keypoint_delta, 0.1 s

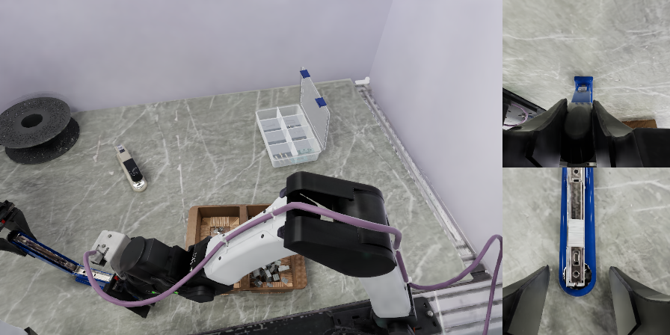R -235 689 254, -78 59 21, 26 0 97, 60. L -448 617 309, 17 98 -5, 27 0 96, 27. Camera 711, 0 77 63, 100 0 0

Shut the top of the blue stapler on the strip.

R497504499499498506496499494 L500500500498500494502500506
